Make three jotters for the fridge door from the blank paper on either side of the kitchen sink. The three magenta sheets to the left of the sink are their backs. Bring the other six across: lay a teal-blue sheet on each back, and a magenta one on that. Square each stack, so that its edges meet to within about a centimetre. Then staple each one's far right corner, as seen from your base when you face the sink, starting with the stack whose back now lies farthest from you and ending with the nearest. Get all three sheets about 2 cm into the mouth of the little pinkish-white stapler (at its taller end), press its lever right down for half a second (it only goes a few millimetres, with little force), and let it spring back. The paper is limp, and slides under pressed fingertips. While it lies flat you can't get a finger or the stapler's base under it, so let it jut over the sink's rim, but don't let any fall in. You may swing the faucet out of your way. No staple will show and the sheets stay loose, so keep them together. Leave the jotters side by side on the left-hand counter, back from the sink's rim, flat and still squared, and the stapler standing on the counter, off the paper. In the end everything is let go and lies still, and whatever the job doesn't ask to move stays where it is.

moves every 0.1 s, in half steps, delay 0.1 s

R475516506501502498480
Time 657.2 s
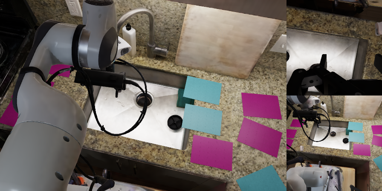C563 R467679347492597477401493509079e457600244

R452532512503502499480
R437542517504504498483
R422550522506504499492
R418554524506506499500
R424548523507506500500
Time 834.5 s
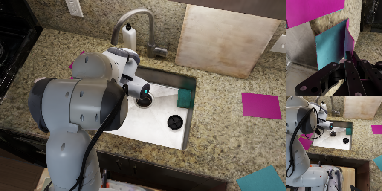C563 R440739414429542556464409522002e465616309

R507520493
R506520494
R506520494
R505514496
R506508499
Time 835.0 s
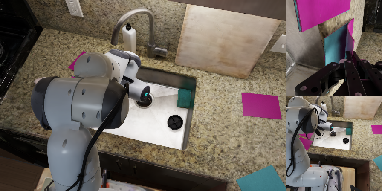C563 R440742413429542556464409522002e465618311

R506504499
R504502500
R504502500
R504502500
R504502500
R504502500
hold
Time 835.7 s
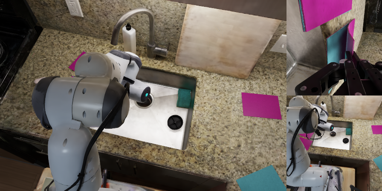C563 R441743413429542557464409522002e465618311

hold
hold
hold
hold
hold
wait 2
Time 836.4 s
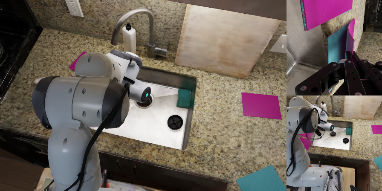C563 R441743413429542557464409522002e465618311

hold
hold
hold
R500500500500500500514
R500500500500500500514
R500500500500500500512
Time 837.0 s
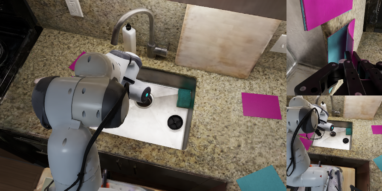C563 R441743413429542557464409522008e465618311

hold
hold
hold
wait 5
R515500488
R528500475
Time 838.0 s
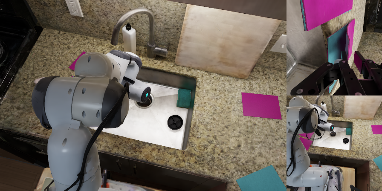C563 R441743413429542557464409522016e465618311

R546486461494500494500
R556472445490498486500
R566442433483498475540
R570416426475498465540
R567402436472500459540
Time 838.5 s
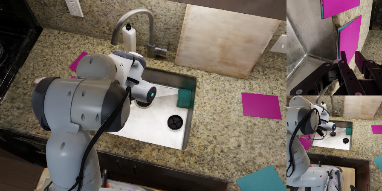C563 R450743409433550555457414526023e466615307

R560398446471500456533
R536424459478502467524
R517456466487502480516
R506486468492500490507
R506506468493500493500
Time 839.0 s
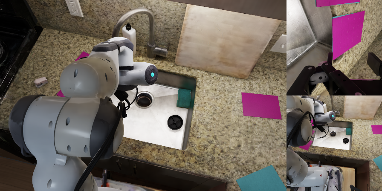C563 R459728405444568548442427535060e464606292

R508508472493500496500
R508504477493500496500
R503498483
R502492489
R499490494
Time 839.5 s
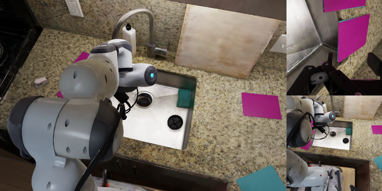C563 R460730402446570546440429538060e464605291

R498492496
R498496499
hold
hold
R499504502
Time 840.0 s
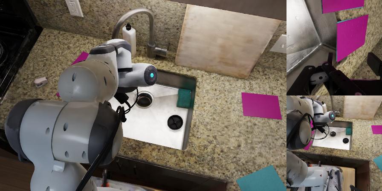C563 R460728401446570546440429538060e463605289

hold
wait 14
R513500506504500498500e502502504
R548502509505496492500e511504509
R605508514511492483500e522510518
R674514513515486472500e538516529
